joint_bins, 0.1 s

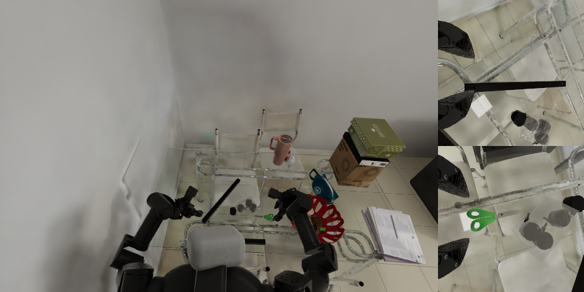R joints -41 -41 34 -72 22 24 82, 534 -338 75, 10 25 -96, 97 -24 4, 68. L joints -30 29 -19 -113 59 89 17, 500 131 135, 48 -32 -82, -55 -83 1, 55. Camera -119 -22 1303, 70 3 -71, 6 -100 1

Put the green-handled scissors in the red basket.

125 130 130 134 129 125 129 187 128 128 128 128 128 128 128 152
